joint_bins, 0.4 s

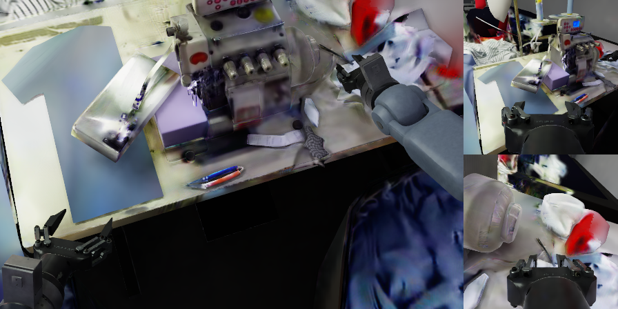R joints 10 45 -59 53 75 -17 10, 800 -436 57, 81 -10 -58, 8 -96 28, 37. L joints -13 -10 49 -121 -91 27 -13, 546 193 232, 73 -42 -54, -50 -86 0, 81. Camera 133 79 1150, 43 -15 -89, -33 -94 0

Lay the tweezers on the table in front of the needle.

130 162 117 68 113 136 101 69 128 128 128 128 128 128 128 203
